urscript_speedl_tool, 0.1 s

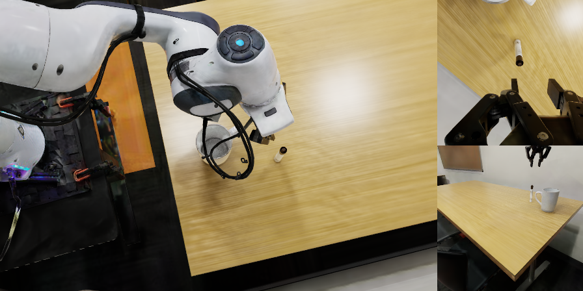R 121 947 250, 25 96 -12, 39 2 92, 44. Camera 1193, 0 98 21, 100 0 0

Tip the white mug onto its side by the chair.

speedl(in_tool([0.032, 0.017, -0.005, -0.05, 0.49, -0.48]), a=5)
rq_move(128)
